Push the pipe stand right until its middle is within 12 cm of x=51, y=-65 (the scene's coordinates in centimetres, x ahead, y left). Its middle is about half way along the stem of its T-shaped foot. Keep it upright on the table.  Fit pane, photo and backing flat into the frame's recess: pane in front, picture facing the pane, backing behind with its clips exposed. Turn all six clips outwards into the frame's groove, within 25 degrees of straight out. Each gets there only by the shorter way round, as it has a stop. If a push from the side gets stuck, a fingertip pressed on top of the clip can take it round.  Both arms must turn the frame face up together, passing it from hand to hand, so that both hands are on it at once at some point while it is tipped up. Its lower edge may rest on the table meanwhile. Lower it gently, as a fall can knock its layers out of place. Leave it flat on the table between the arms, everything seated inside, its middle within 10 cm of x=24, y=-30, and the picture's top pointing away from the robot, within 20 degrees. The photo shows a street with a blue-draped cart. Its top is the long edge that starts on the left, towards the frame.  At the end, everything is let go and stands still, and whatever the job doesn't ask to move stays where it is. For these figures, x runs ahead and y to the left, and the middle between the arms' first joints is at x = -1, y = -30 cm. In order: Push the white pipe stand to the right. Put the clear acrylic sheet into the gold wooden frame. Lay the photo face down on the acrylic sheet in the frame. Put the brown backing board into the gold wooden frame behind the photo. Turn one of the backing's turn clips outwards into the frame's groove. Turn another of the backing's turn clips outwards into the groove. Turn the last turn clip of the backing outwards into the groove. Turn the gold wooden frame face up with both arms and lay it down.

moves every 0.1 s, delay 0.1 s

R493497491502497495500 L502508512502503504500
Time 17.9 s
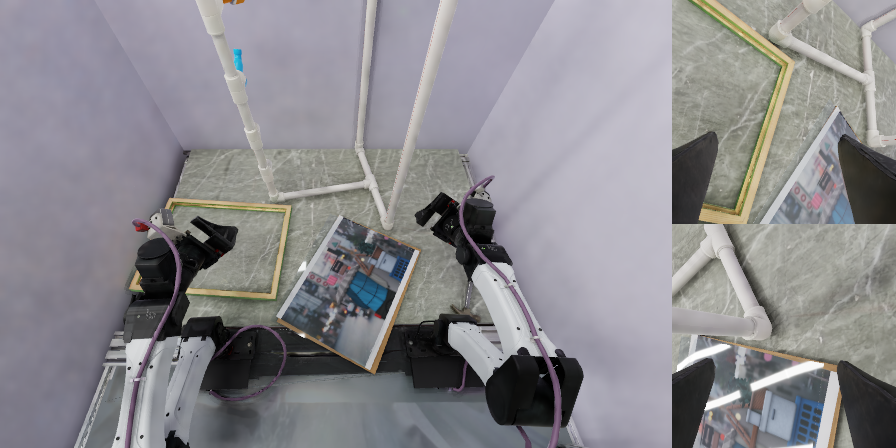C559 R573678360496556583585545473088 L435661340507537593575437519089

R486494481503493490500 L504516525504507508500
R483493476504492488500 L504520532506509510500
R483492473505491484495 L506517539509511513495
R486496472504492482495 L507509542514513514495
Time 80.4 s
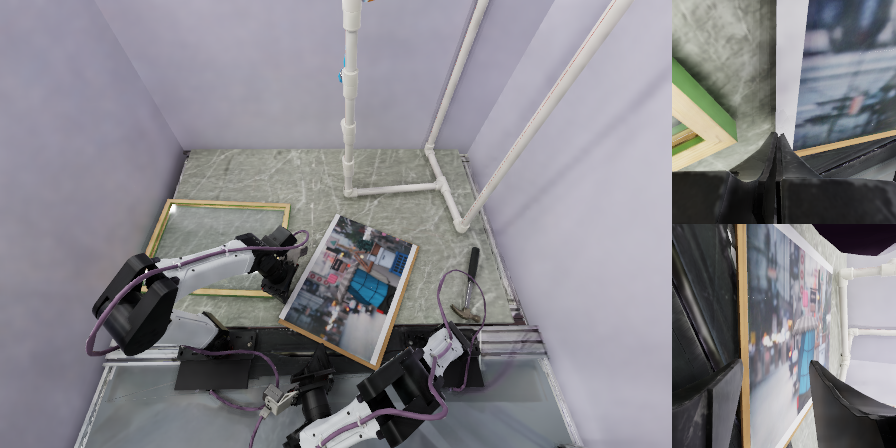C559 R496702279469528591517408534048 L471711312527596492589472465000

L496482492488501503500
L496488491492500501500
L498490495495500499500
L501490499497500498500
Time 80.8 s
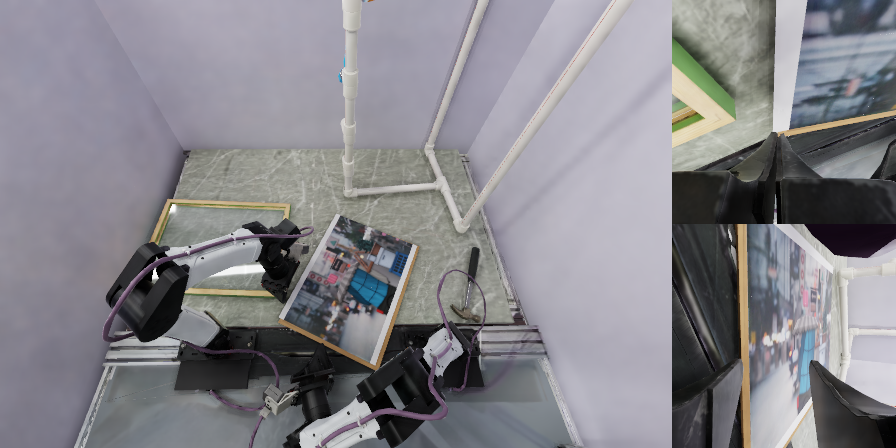C559 R496702279469528591517408534048 L470708311521596482591474467000

L503491501498500497500
L503492502
L503494501
L501497500
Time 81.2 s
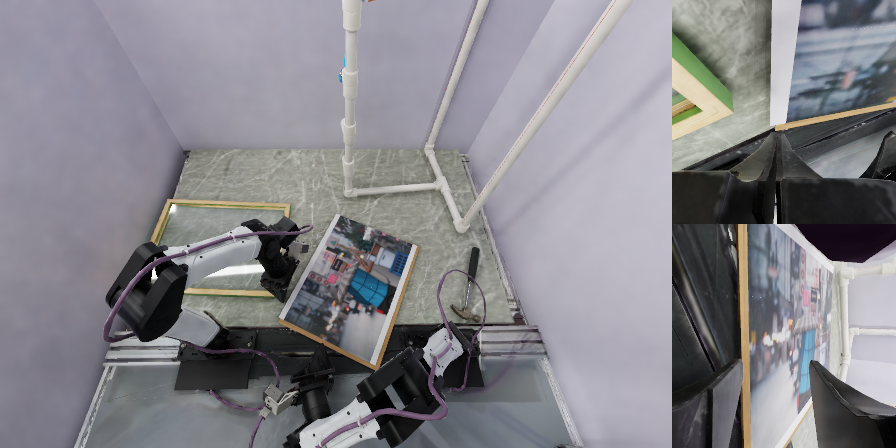C559 R496702279469528591517408535048 L470706311523595480590472467000

hold
hold
hold
hold
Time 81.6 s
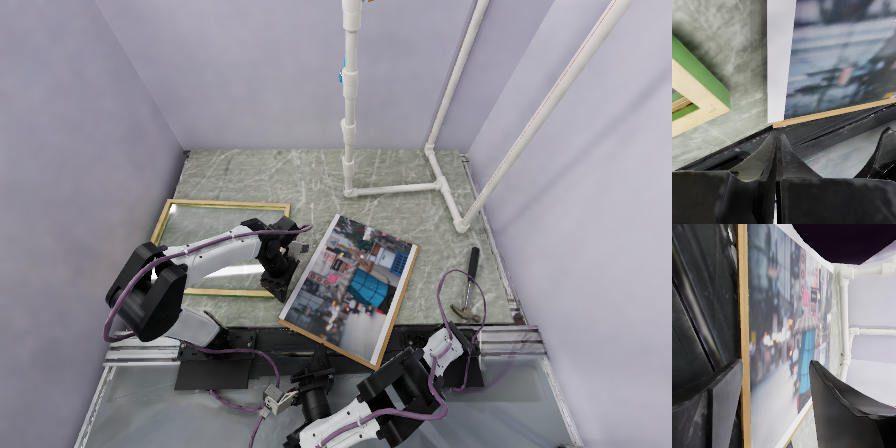C559 R496702279469528591517408535048 L470706310523595479590471467000

L502503503508499499519
L504506504514499498519
L505509505520499497517
L505512505523498498500
L507514507525497498500
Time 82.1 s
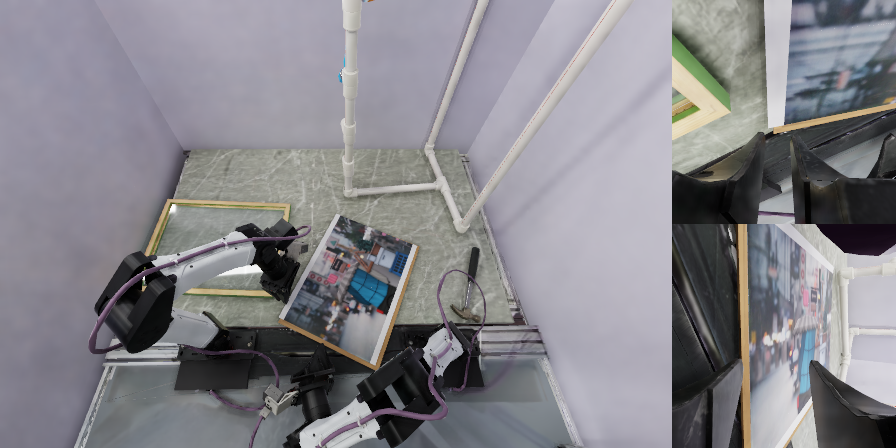C559 R496702279469528591517408535048 L471706311526596487589471465019

L507515510526496498500
L508515512526496497500
L508514515527495497500
L505515513519495499500
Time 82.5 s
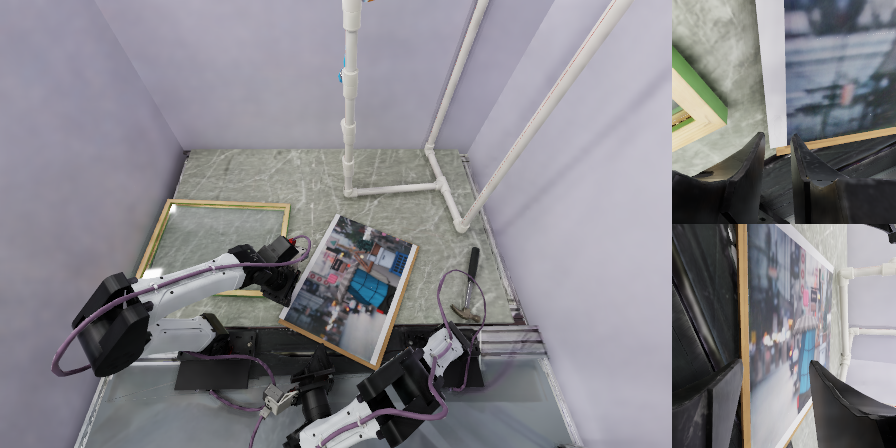C559 R496702279469528591517408535048 L472709310528596508588478457019

L502516510511495502500
L499514509505495503500
L498516506503496504500
L498516504502497504500
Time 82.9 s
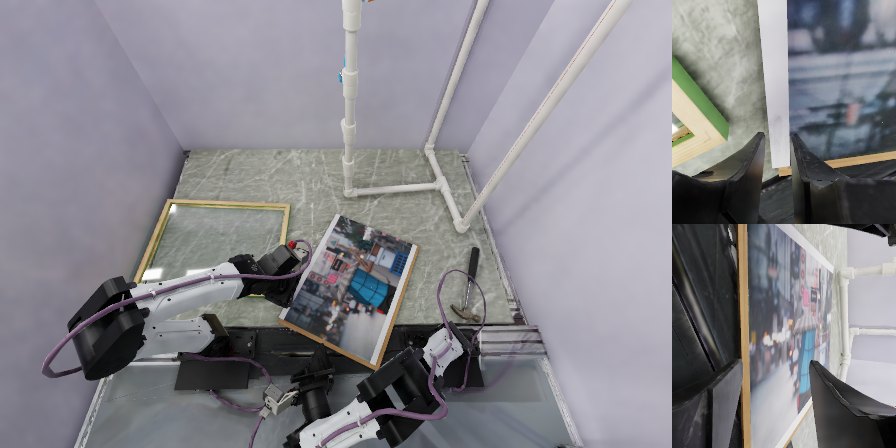C559 R496702279469528591517408535048 L473712312527595517589482457019

L499513503502497503500
L497513501502498503500
L495512500502498504500
L493512499502498504500
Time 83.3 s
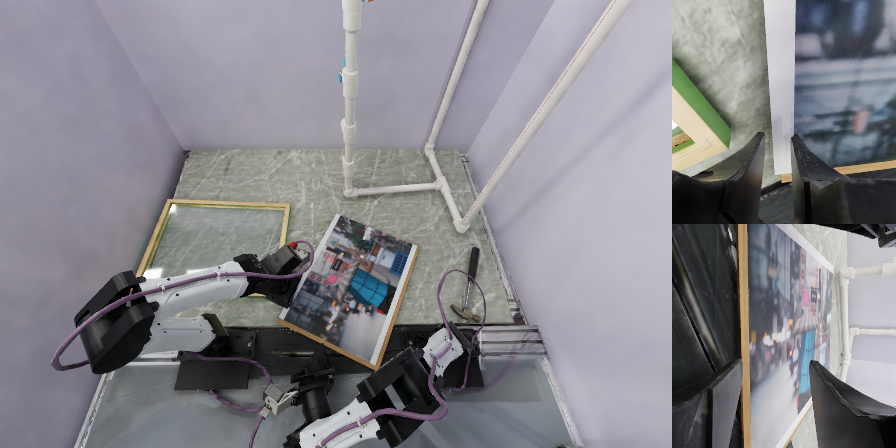C559 R496702279469528591517408535048 L472714312525596516589484458019

L493512499502498504500
L494511499502498503500
L495510499502498503500
L495509499502498503500
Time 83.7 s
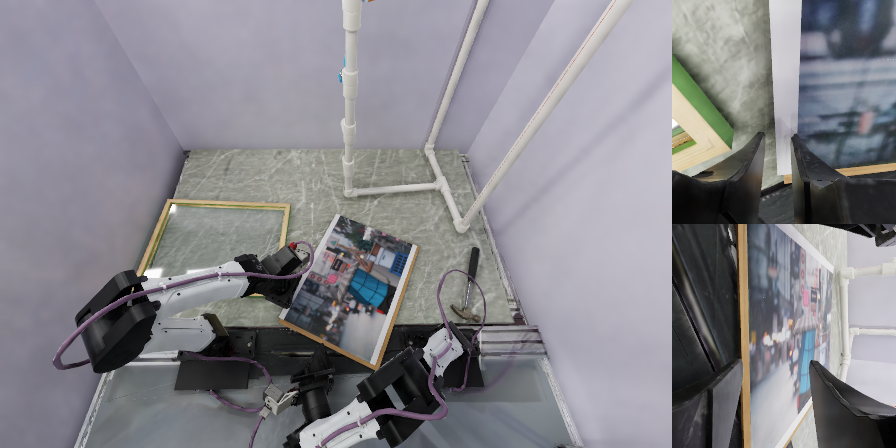C559 R496702279469528591517408535048 L472715312524596516590485458019

L495509500502499503500
L496509500502499503500
L496508500502499503500
L496508500
L496508499
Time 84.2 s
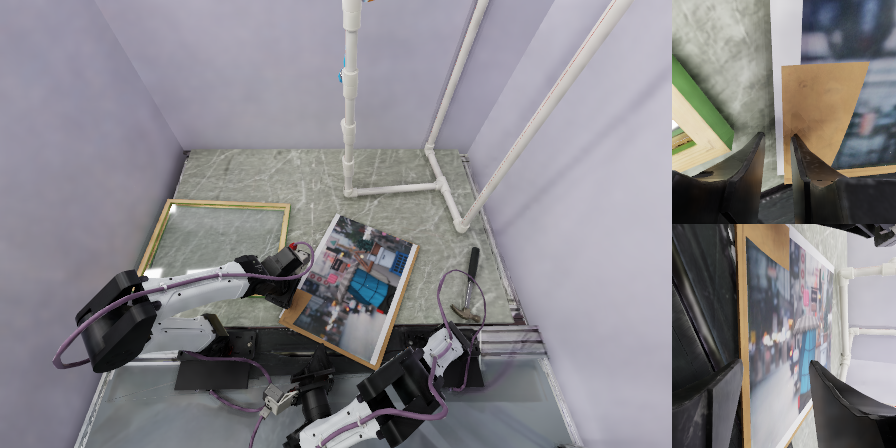C559 R496702279469528591517408535048 L471715312523596517590486458019

L496508499
L496508500
L496507500
L496507500
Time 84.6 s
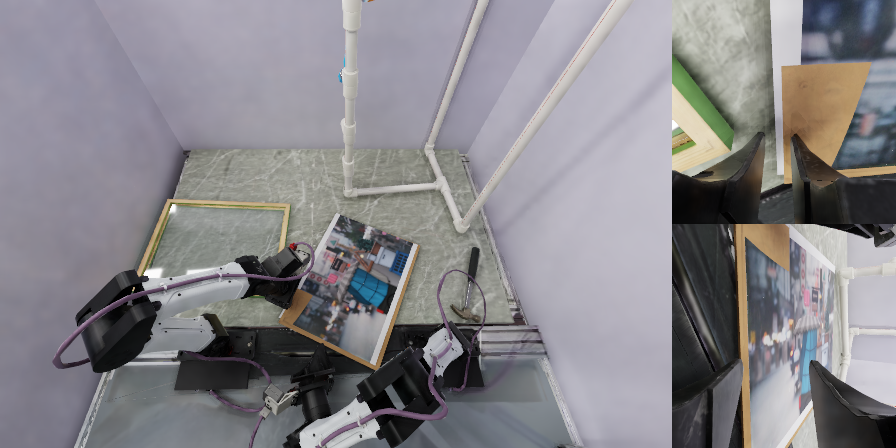C559 R496702279469528591517408535048 L471715312523596517590486458019

L496507500
L499504501501499500500
L503502503502499498500
L503502503502499498481
L502502503502499498481
L501502503502499499489
